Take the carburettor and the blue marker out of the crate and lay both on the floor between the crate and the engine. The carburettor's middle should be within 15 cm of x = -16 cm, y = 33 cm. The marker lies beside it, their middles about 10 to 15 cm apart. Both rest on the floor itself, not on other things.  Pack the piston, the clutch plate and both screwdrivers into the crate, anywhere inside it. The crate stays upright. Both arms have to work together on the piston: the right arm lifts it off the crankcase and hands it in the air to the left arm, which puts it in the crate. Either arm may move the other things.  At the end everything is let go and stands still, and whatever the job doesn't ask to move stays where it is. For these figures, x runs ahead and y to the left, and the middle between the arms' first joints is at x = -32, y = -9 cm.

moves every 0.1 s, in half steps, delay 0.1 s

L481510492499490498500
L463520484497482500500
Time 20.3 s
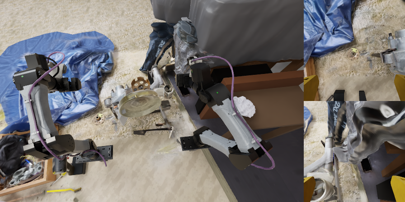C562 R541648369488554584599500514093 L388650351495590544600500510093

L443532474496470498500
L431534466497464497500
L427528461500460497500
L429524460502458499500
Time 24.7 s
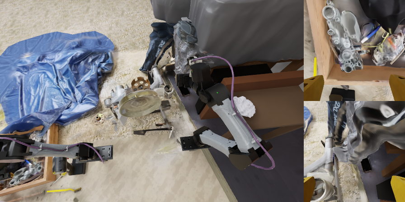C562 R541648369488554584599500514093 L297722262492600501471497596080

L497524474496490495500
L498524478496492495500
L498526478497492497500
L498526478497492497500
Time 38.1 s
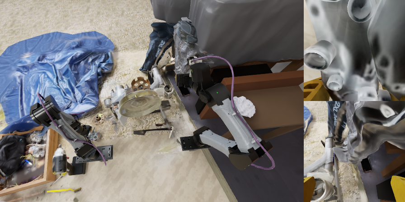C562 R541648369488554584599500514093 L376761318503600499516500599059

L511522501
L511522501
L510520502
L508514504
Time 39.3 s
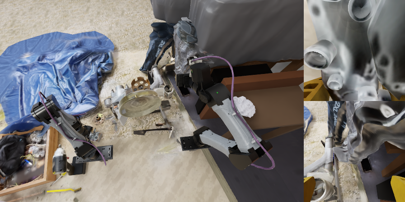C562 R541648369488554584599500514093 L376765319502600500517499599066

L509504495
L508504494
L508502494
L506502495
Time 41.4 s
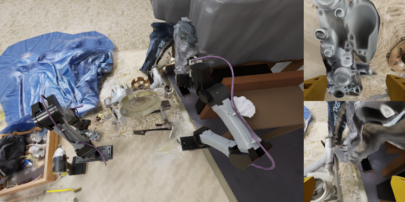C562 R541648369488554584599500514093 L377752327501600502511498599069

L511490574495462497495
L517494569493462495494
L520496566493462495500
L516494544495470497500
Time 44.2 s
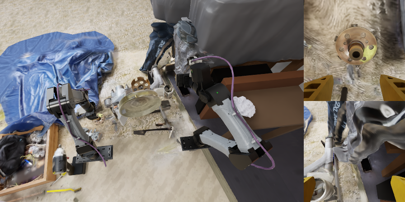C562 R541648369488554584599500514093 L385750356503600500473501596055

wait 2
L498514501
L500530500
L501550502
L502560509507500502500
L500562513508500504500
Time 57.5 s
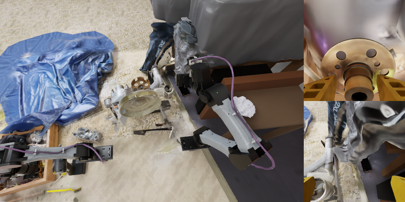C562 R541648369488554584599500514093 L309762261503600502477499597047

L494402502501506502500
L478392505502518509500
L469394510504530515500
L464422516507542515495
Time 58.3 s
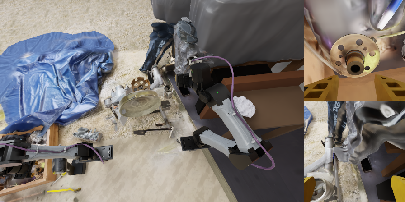C562 R541648369488554584599500514093 L307750262500600503502497600041

L430450531508556532500
L433450526507542531500
L433450526507540531494
L432448527507536531494
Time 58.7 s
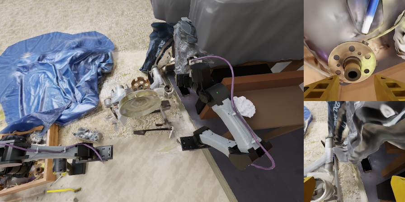C562 R541648369488554584599500514093 L304750263496600507524494597039

L433448529507536531500
L436448526506530529500
L438450528506528529500
L438448528506530529500
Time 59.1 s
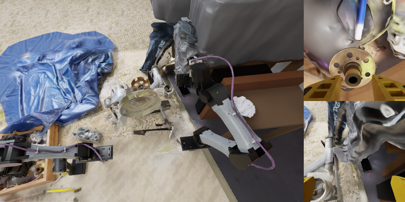C562 R541648369488554584599500514093 L302750264492599509537494593035

L436448529506530529500
L440448528504528527500
L443450526505520525500
L447450523505514522500
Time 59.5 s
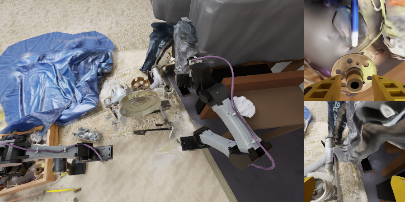C562 R541648369488554584599500514093 L300749266489599511547496588035

L450450521506510521500
L450450521505508519500
L454452520505506519500
L460456517504504517500
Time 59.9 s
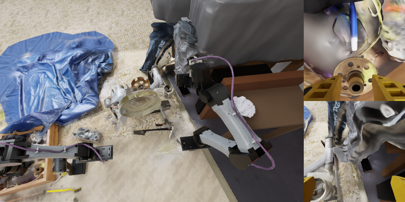C562 R541648369488554584599500514093 L297748267486598512550497586035

L473466512503502513500
L484482505501500507500
L493496501
hold
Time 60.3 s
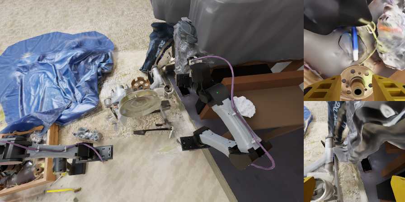C562 R541648369488554584599500514093 L293743268480597513552499585035

L504504499
L504504499
L504504499
L504504499
L503504500
L504504499
L504504499
L503504497
L503504497
L497524503502498499500
L488544507502494499500
L480566511500492497500
L479588515502492496500
L485598513501492494500
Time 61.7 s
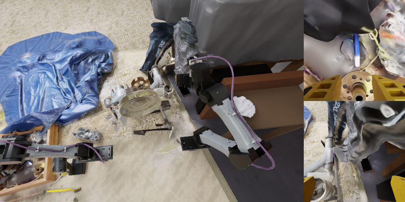C562 R541648369488554584599500514093 L290745270478597513551500586035

L488592507501492494500
L487576503499494496500
L487564500
L493550498
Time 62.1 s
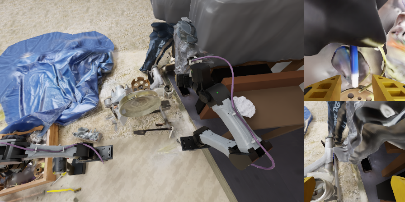C562 R541648369488554584599500514093 L288756272479597514550498587035

L502540499
L505536496499496496500
L507534496498496494500
L507534496498498494500
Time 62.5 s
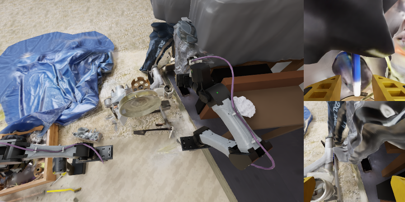C562 R541648369488554584599500514093 L286757272477596514549499587035

L510534497498498494500
L512530498498498494500
L509520498
L507516499499498496466
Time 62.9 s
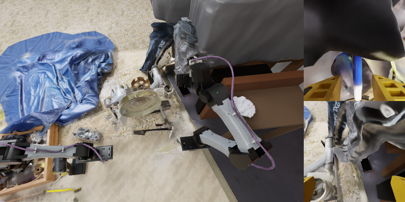C562 R541648369488554584599500514093 L286759272478597513549499587035

L508516501500500497466
L514516501501500494487
L518510500501500494492
L517510499501500494492
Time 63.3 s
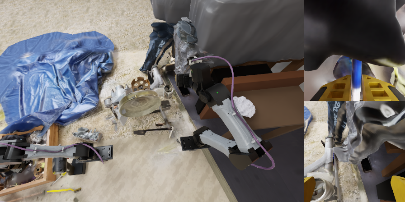C562 R541648369488554584599500514093 L285759272477596513548500588009

L518510500501500494492
L522494498
L525478495
L532456492
L538432490501500494492
L538412492
L528396493499504498492
L515406490
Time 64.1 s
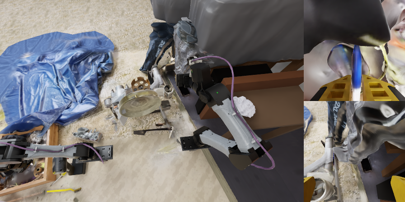C562 R541648369488554584599500514093 L289756272480597513548498588009

L514432491
L519456492
L522468492
L519466492
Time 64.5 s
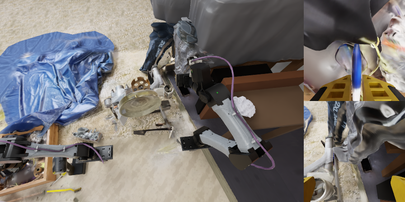C562 R541648369488554584599500514093 L289750272479597513548499588009

L516466492
L509466492
L501468492
L498480494
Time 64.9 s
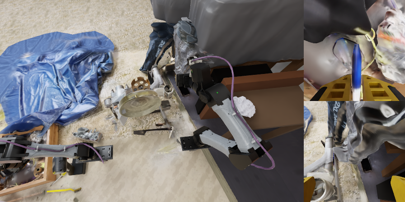C562 R541648369488554584599500514093 L291747272480597513549499587009

L500496497
L504506502
L504508502
L503506503
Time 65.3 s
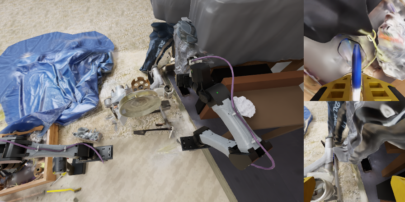C562 R541648369488554584599500514093 L291745271479597512550500587009

L500506503
L500506503
L500506503
L500504503
L500504503
L498504501
L508486506502496499492
L517466512
L534458532502490496492
L539444551502484496492
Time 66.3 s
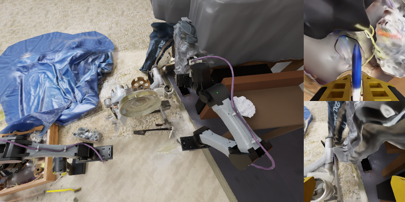C562 R541648369488554584599500514093 L293745271481597513549498587009

L539444566502478499492
L538456578500476497492
L542470577499474496492
L541478569497470497492
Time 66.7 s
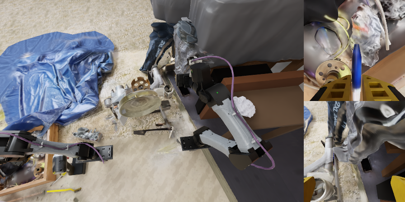C562 R541648369488554584599500514093 L301739281484598513543495590009

L542478567497470497492
L536476566497470500492
L530474566495470504492
L532478567495470504492
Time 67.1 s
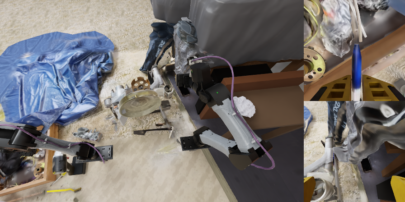C562 R541648369488554584599500514093 L312738293490599512534492594009

L533480569495470504492
L532484567495472504492
L533486566495472507492
L535486565495472507492
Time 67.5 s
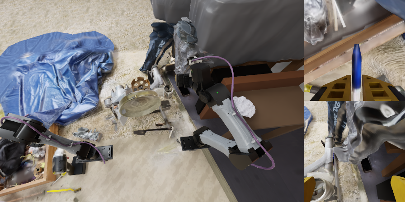C562 R541648369488554584599500514093 L320738305493599509525493597009

L536488563494472508492
L534488563495472509492
L536492563495472509492
L538492562495472509492
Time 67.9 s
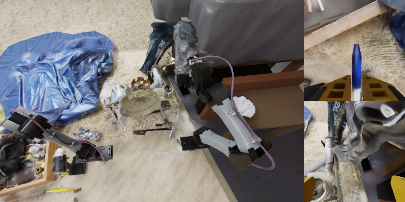C562 R541648369488554584599500514093 L330739316494600505517496598009

L538494562495474512492
L539494561496474514492
L543496558496474514492
L543498558496474514492
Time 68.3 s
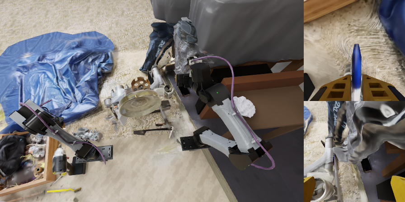C562 R541648369488554584599500514093 L340740326494600502510499599009

L543500555497476515492
L544502554497476515492
L549506550497476515492
L549506550498478517492
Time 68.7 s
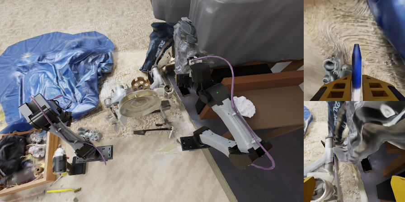C562 R541648369488554584599500514093 L350741336492600499505501600009

L554512547498478517492
L555516545497478515492
L557520541497478515492
L559526537497478515492
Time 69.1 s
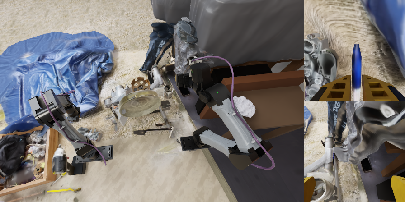C562 R541648369488554584599500514093 L361742345488599499500501600009

L558534530497480515492
L557538526497480515492
L551548518497482515492
L544556516500482516492
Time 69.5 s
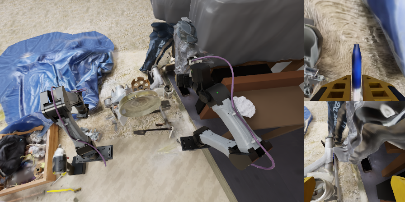C562 R541648369488554584599500514093 L372746351484599498496501600009

L532566510500484516492
L521570506501486514492
L511572504500488513492
L503566503500490513492
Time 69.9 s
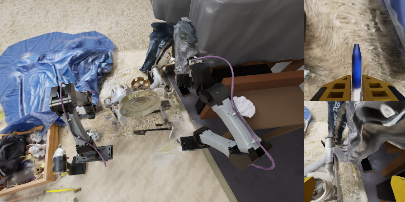C562 R541648369488554584599500514093 L380756353482598497492502600009

L497548503502492512492
L494540508502494512492
L490536510505496512492
L492538506502496512492
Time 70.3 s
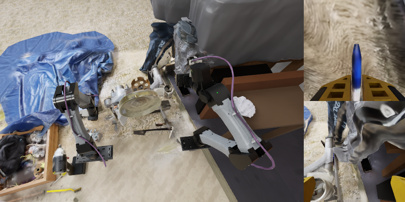C562 R541648369488554584599500514093 L381763353482598497489501599009

L492534506500498510492
L491522508500498510492
L490518510500498510492
L490520510500498510492
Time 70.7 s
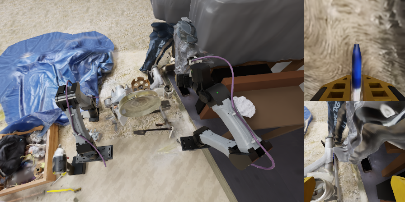C562 R541648369488554584599500514093 L381767352481598496489502599009

L490524510500498510492
L492526506500498510492
L491522508500498510492
L491516508500498510492
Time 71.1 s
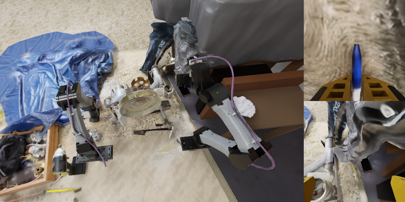C562 R541648369488554584599500514093 L381770352481598497489501599009

L491510508500498510492
L491508508500498510492
L491508508500498510492
L492508506500498510492
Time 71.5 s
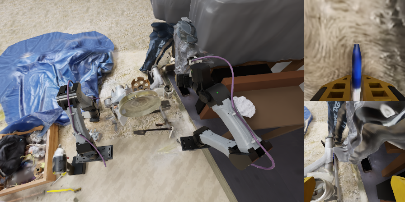C562 R541648369488554584599500514093 L381771353481598497489501599009

L493506504499498508492
L494502502499498506522
L496500501500498503522
L497500500498500501517
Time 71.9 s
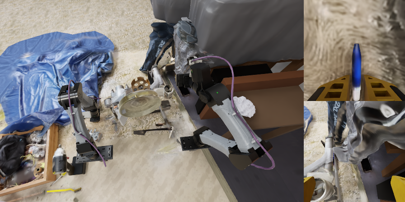C562 R541648369488554584599500514093 L380771353477597497488500599021

hold
hold
L502502496
L502500496
L503500497
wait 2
L502500496
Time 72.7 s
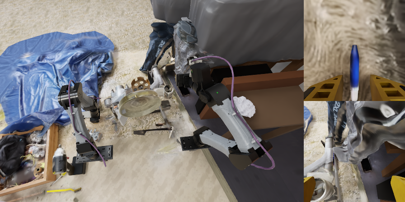C562 R541648369488554584599500514093 L379771354476597497488500599029

L503500495
L503500495
L502500496
L502500496
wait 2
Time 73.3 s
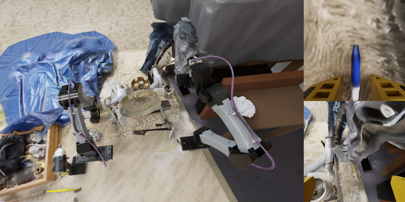C562 R541648369488554584599500514093 L380771353477597496488501599029

hold
L508478501
L513456503
L515428503
L513402510506496501500
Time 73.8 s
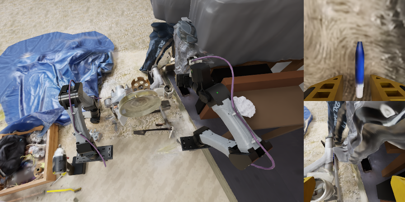C562 R541648369488554584599500514093 L381770352477597494489503599029

L499392506506490498500
L489396493503488495500
L468416474498482491500
L450430464498478488500
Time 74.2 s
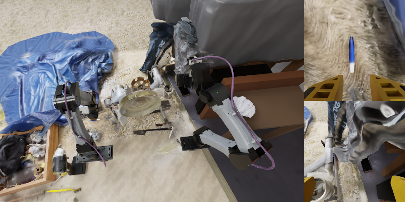C562 R541648369488554584599500514093 L381755355477597497488500599029

L432446458499476486500
L427454461501480486500
L427456467507484486500
L427454474510486487500
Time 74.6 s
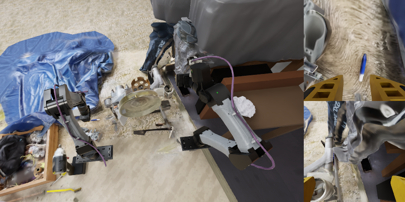C562 R541648369488554584599500514093 L371750347484598491474505596029

L426452476511488488500
L426452476512488490500
L428454469515488490500
L428454463515488490500
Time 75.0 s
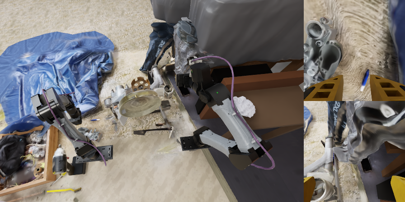C562 R541648369488554584599500514093 L359746340490599490464506593029

L431454460516488492500
L431452460516488495500
L435452458516488495500
L435452455517488496500
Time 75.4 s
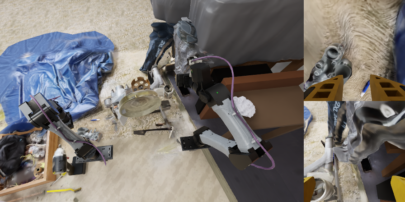C562 R541648369488554584599500514093 L349743331497600492455505589029

L437452451517488496500
L438452447519488498500
L442452444519488498500
L445452442520488499500
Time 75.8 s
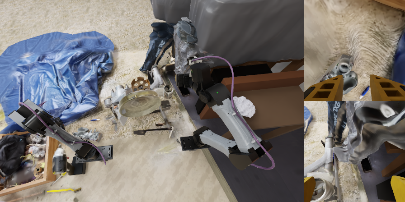C562 R541648369488554584599500514093 L341740320502600496446504584029

L449454441521490501500
L452454438520490502500
L454454437521490504500
L454454434519488505500
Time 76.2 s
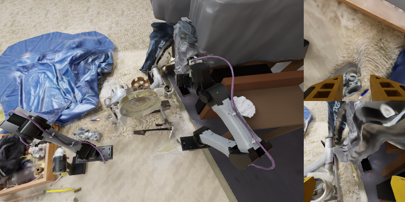C562 R541648369488554584599500514093 L335738308506600502439502579029

L457454432519488505500
L460454429521488506500
L465456428521488506505
L470460426521488506505
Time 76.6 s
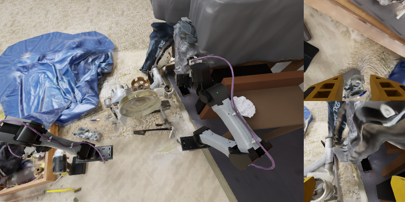C562 R541648369488554584599500514093 L330735294507599508431499572031

L473464426519490505500
L478470425519490505500
L485478425519490505500
L495488424520488502500
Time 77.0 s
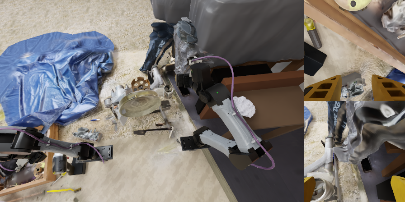C562 R541648369488554584599500514093 L327732281505599515425494565034

L505498424521488501500
L510502424521488504500
L517504426521488506500
L521506428519488510500
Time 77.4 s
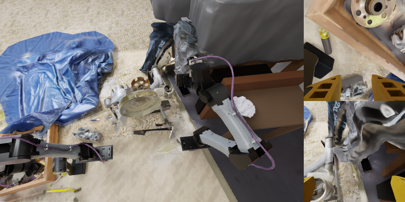C562 R541648369488554584599500514093 L328732267504598522418491557034

L529512435519488513500
L539520440518488516500
L529518466514494514500
L523516474510496518500
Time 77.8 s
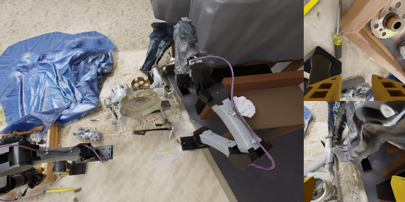C562 R541648369488554584599500514093 L335734255500596528413486548034

L515514477506496521500
L519514479506496521500
L511504476505494522500
L503498482501496523500
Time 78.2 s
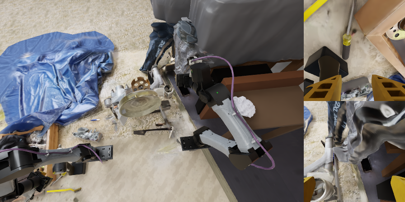C562 R541648369488554584599500514093 L342738252498595532412483545034

L498496488499500521500
L500492490499500521500
L494486487499498521500
L494484487498498520500
